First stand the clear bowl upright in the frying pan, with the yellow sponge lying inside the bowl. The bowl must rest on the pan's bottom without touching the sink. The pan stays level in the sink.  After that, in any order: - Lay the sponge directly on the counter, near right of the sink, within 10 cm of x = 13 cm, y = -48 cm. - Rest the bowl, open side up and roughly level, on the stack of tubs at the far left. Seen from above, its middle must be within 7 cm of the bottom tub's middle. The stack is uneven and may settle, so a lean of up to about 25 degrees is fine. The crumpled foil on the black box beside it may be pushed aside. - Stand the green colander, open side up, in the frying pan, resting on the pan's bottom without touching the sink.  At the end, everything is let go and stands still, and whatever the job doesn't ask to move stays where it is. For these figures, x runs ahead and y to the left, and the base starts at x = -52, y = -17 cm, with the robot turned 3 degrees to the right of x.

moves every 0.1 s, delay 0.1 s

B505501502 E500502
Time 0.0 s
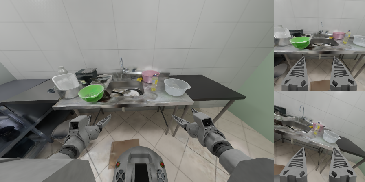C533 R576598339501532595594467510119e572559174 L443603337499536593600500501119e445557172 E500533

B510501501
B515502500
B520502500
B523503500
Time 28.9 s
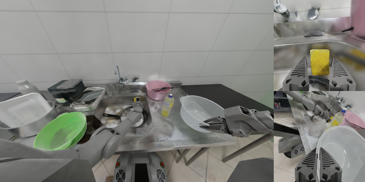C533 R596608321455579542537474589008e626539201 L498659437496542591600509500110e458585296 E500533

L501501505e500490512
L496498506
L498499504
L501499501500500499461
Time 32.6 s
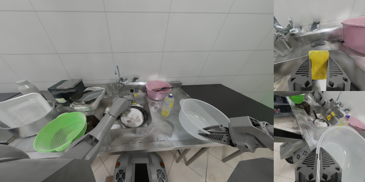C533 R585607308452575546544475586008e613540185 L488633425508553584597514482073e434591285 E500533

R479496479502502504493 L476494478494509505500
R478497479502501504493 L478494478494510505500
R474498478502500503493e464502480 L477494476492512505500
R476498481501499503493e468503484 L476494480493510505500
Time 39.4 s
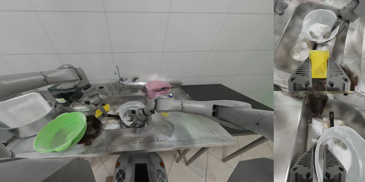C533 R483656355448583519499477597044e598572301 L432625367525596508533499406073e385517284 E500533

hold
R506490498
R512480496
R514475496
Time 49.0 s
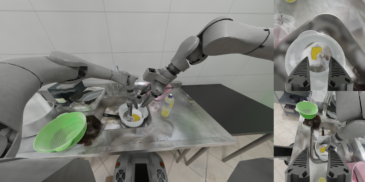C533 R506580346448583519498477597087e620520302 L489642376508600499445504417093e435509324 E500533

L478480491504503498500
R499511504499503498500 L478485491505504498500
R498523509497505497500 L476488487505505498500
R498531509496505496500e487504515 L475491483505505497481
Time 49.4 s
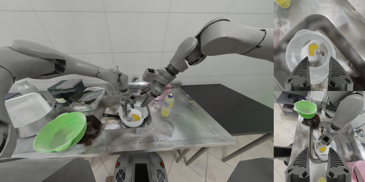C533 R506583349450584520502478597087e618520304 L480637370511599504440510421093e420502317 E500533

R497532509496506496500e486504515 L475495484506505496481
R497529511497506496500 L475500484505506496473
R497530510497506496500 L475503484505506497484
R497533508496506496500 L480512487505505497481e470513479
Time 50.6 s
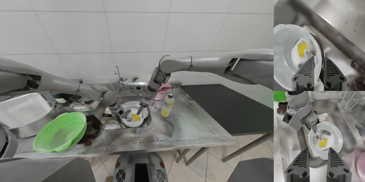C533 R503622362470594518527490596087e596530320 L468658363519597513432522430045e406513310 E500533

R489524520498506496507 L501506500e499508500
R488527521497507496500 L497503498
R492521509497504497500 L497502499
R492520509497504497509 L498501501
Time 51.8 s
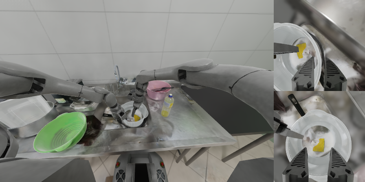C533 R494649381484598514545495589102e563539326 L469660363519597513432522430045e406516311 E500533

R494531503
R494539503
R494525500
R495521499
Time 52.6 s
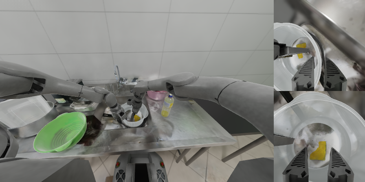C533 R491668384484598514545495589102e552551321 L469660363518597513432522430045e406516311 E500533

R496517498
R497514499
R497512499
R498508498
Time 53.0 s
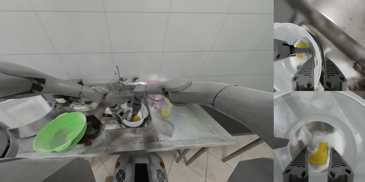C533 R490674385484598514545495589102e548555318 L469660363518597513432522430045e406516311 E500533

R498505498
R500503499500499499466e495505496 L500500500500500500460
R500502498500499499466 L500500500500500500460
R499502496499500500483 L500500500500500500474
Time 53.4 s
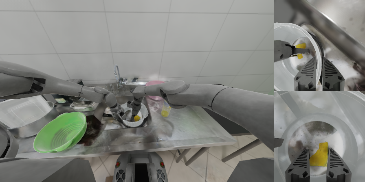C533 R490674385485598514545494589067e546557317 L469660363518597513432522430006e406516311 E500533

R500502497 L500500500500500500495
R500501498 L500500500500500500495
R500501498 L500500500500500500495
R500487498
R500474499
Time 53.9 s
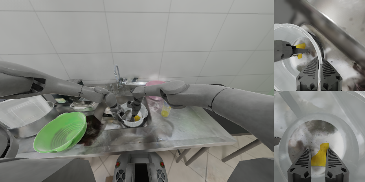C533 R490674384485598513545495589068e547556317 L469660363518597513432522430005e406516311 E500533

R500462503
R501459505
R501460505
R501460504
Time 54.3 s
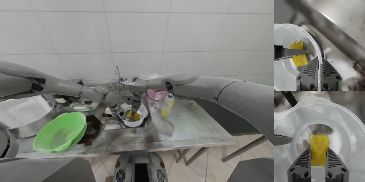C533 R490660383485598513544495589068e553547322 L469660363518597513432522430005e406516311 E500533

R501459503
R502459502
R508461498
R513463493
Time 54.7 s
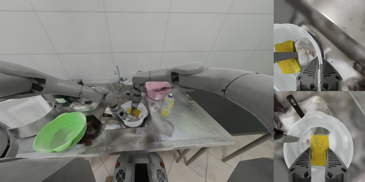C533 R491646382485598513544495589068e559539325 L469660363518597513432522430005e406516311 E500533

R516466491
R519470488
R521473485
R523475484
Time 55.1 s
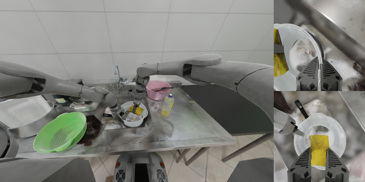C533 R498635376485598513544495589068e570532327 L469660363518597513432522430005e406516311 E500533

R521478486e530472498 L500494500
R518481488e525469498 L499490500
R513479497 L500489499
R509483497 L500491499
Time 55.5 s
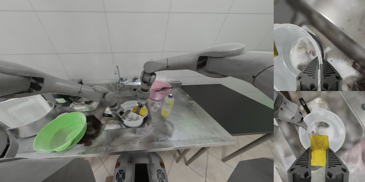C533 R505628370485598513544495589068e580524326 L468657364518597513432522430005e405515310 E500533

R509489495 L500493499
R506493497e506480498 L501496498
R508490495e509476497 L501492497
R507482494 L501487497
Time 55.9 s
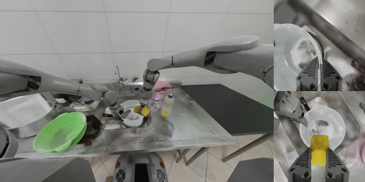C533 R509626367485598512545496589068e584520325 L468655364518597513432522431005e405513310 E500533

R506487497 L501489499
R503495500 L501495499
R500498501 L502499499
R500498501 L502499498
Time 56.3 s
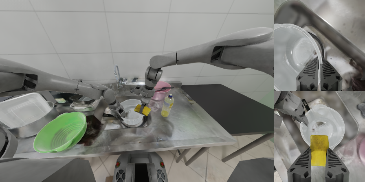C533 R510623366485598513545495589068e587516324 L468652364518597513432522430005e404512309 E500533

R500498501 L502499498
L502499498
L502499499
L501499499
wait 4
R508499492500504500500
R516498485500509500500
R523496481501512500500
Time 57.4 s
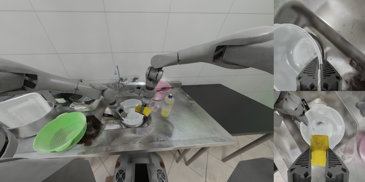C533 R514622362486598514550495586068e591515322 L468652363518597513432522430005e404512309 E500533

R526494480501514500500
R522494484501511500500
R521494485501511500500
R524494480501513500500
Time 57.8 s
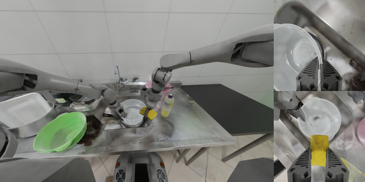C533 R523621354489598516564495576068e601513317 L468652363518597513432522430005e403511308 E500533

R521495483501511501500
R519494485501511501500 L496486499
R521495483500512500500 L493472499500499500495
R518495485500510500500 L491464498501497501495
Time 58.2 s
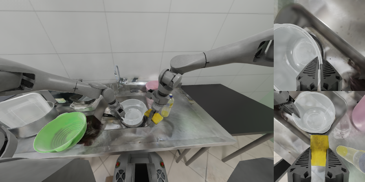C533 R531620347492598518575495566068e609511311 L467649362518598512432522430005e402510307 E500533

R515495488501508501500e514486484 L489464495501495502495
R514496488501508501500e512483484 L487464494501494502495
R506493497502505501500 L491476498501496501495e487495484
R507494497501505500500 L490477495501494502495e488497484
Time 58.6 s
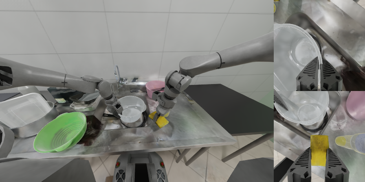C533 R538619341493598519582495557068e616507304 L463635359516598513435520427005e396503299 E500533

R512497491500506500500e507488488 L485476488501492504495
R514497488501507500500e509485484 L485470487501491504495
R507494496502505500500 L490478494501493503495
R509496497501505500500 L490478493501493503495
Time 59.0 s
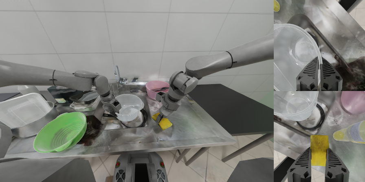C533 R542619337495598519586494550068e619504300 L459627354510598514441517421005e393501293 E500533

R514499494500507500500 L487474488501492504495
R516498492500508501500e509487482 L485469485501490504495
R510498496501506501500e502480488 L490478492501493502495
R509494503503505500500 L490478492501493502495e500483490
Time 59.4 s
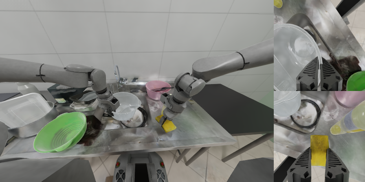C533 R548619334497598519591495541068e622502294 L454616348503599515449515415005e391497288 E500533

R514498500501506500500 L487474487501491504495e502478489
R518501497500508500500 L486464491503491505495
R511500499501505500500e502487490 L490476495502494503495
R511500501501505501500e500484491 L490478493501493502495
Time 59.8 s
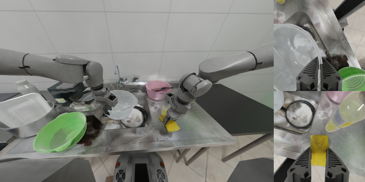C533 R554620332499598519595495532068e625500289 L450607342497599515457513410005e391490283 E500533

R516499506502506500500 L486474488500491503495e504477487
R518500507502507500500 L485468486501489504495e506471485
R512500506501504500500 L490473499504493504495
R513502508501504500500 L487475499503492503495
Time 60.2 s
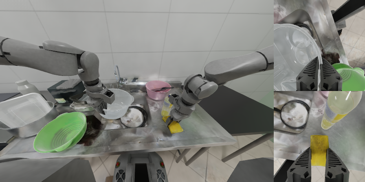C533 R560620333500598519597495524068e627498285 L445598337491599514467511406005e392483278 E500533

R518504509501506499500 L482473493501488503495
R520504509501506499500e505502491 L481470494501487503495e507476484
R523505512502507500500 L479470500502485502495e510474484
R525507514502508500500 L475466511504482502495
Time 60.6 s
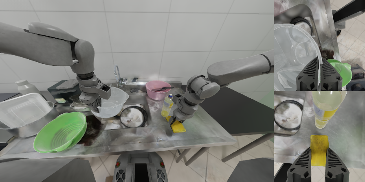C533 R566622334502598519598495517068e628499282 L439590332486598511481508402005e393478275 E500533

R516504511501506500500 L483476511504487502495
R517505511501506500500 L484484513502487501495
R523508512501507500500 L479485517502484499495e509486497
R523513512501507500500 L476487525503482498495e510487499
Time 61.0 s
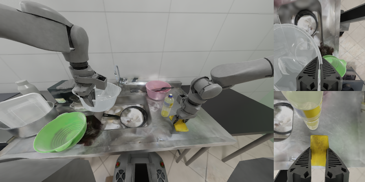C533 R575626338504598519600495505068e631503279 L431581336483598509504510401005e396472272 E500533

R519517511501506500500e505519495 L477486534505482498495
R513515506501504500500e504518496 L482492525503487499495
R508514504 L483498523502487499495
R506516504500501499500 L482498528502485498495e510495512
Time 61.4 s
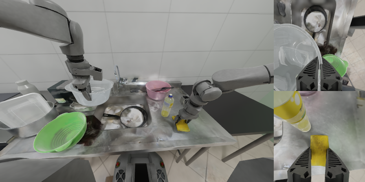C533 R581631341505598519600495500068e632508277 L424577347483598511523514404005e398470273 E500533

R505513503 L484499523502487498495e511492508
R503510502e501512500 L483497526503488498495
R502510504e502513498 L482497531503486498495
R502509501 L484499525502488498495
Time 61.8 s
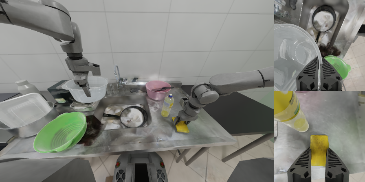C533 R581635341505598519600495499068e632510278 L419577356485598511539516409005e401469277 E500533

R503506501 L484501520502489498495e511495511
R502502503 L483499524502487498495e514494513
R501501504501500500517 L482495532503487499495
R501500504501500500517 L482500530502488498495
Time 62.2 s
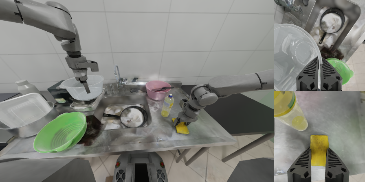C533 R582637340506598518600495498071e632512278 L413576365487599511555516418005e405468283 E500533

R501500504501500500520 L481507527501490497495
R501499504501500500512 L483509527500491497495
R501487504501500500507 L485513526499494497495e516505523
R501475503 L485515525499496497495e517506523
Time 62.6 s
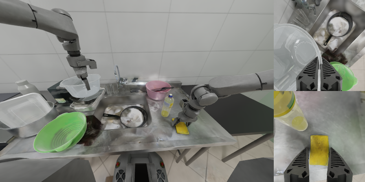C533 R582636342506598519600495498094e632511277 L406580377491599510567513427005e409472292 E500533

R500466500 L486514526500499498495
R499462501 L488515523499500498495
R499471502 L490513515
R499478501 L489514516499500498495
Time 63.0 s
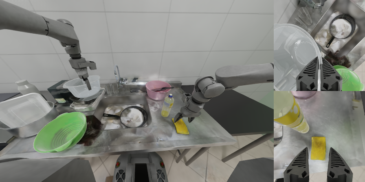C533 R582623342506598519600495498094e633508274 L401585386494599509568511427005e414476300 E500533

R499481498e498482498 L488516520499500497495
R499487499e497481500 L489517516
R500493502 L494516509
R499498499 L497514504e507507509
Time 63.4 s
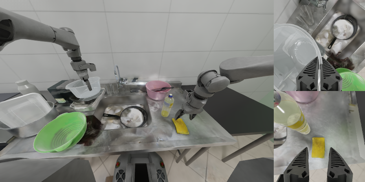C533 R582618342506598520600495498094e633504273 L399590391497600508568508427005e416481306 E500533

R498500498 L497513503e506505506
R498500498 L499506503500500500514
R499500498 L499501502500500500511
R499500498 L499501500500500500509
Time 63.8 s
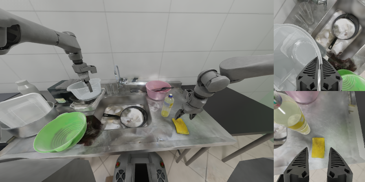C533 R582618342506598519600495498094e632503273 L398593392497600508568508427014e417482307 E500533

L499501500
Re499495501
Re499495501
L499500500500499501540
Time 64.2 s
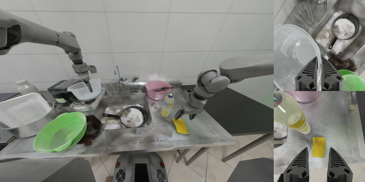C533 R582619341505598519600495498094e632503273 L398593392498600508568508427014e417483307 E500533

L499500500500500501540
L499500499500500500538
L500500499500500500520
L500500500500500500510
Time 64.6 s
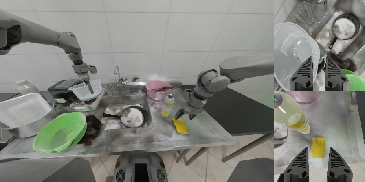C533 R582618342505598519600495498094e632502273 L398594392497600508568508427067e418483307 E500533

hold
hold
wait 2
L500488499
L501476498
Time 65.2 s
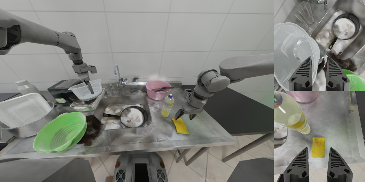C533 R582618342505598519600495498094e632502273 L398593391498600507568507427068e418482307 E500533

L500470499
L499473500
L499478499
L499482499
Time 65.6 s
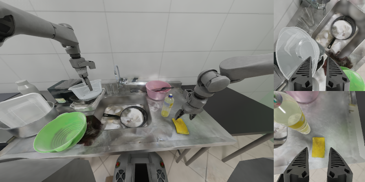C533 R582618341505598519600495498094e632502273 L399584391498600508568507427068e419478305 E500533

L499485499
L498491500
L499493500e509495501
L499493499e510494501
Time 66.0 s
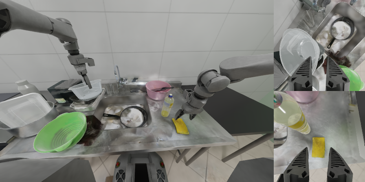C533 R582618341505598519600495498094e632502273 L398580390497600507569507428068e420476305 E500533

L502489503
L501491502
L501493500
L501494500
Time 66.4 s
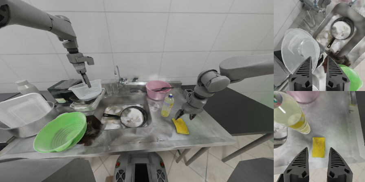C533 R582618341505598519600495498094e632502273 L398577390497600508568508427068e422475305 E500533

L501494500
L500496500
L499498500
hold
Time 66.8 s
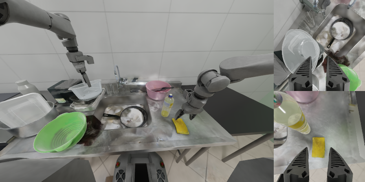C533 R582618341505598519600495498094e632502273 L399575390497600508568508428068e423474304 E500533

Le505499501
L507505494501499499500
L517508489504498497500
L521515479504496495500e468491471
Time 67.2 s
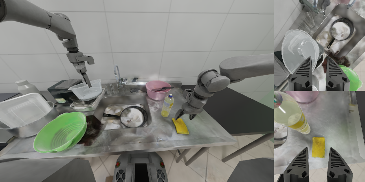C533 R582618341505598519600495498094e632502273 L402577389498599510569509428068e420472301 E500533

L522516476504496495500
L522518474503495495500
L522519472503495495500
L520518471503495496500
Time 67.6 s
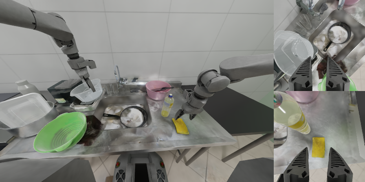C533 R582618341505598519600495498094e632502273 L411584381503598517573509433069e408471290 E500533

L520518471502495496500
L518518470501495498500
L517518467500495499500
L516517466499495499500
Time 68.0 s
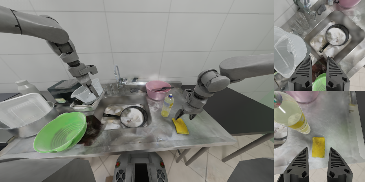C533 R582618341505598519600495498094e632502273 L419590370505598521578509438069e399474282 E500533

L513516465499495500500e494498486
L511516464498495502500e500492489
L512507472500495503500
L508508469498495504500
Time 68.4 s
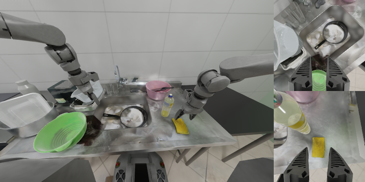C533 R582618341505598519600495498094e632502273 L423596357501598519582510444069e397474277 E500533

L505510465496494505500
L503507472496495505500e514483501
L500505472495495507496e519480504
L498505467494494508500
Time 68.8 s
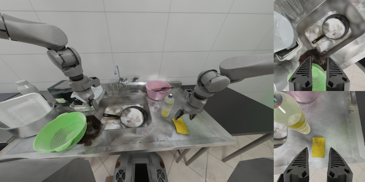C533 R582618341505598519600495498094e632502273 L425599344493599513586513450068e401470277 E500533

L497505470495495507500
L494504470494495508500
L492504465492494510500
L492503470493495509500
